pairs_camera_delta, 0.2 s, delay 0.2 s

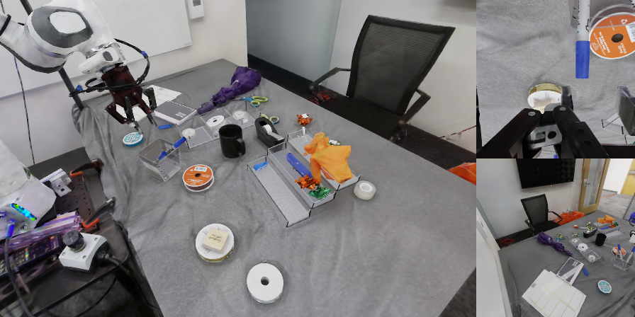R -257 -90 709, 41 86 31, 67 -52 53, 42. Camera 615, -6 -74 -67

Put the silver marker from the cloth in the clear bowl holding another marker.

done
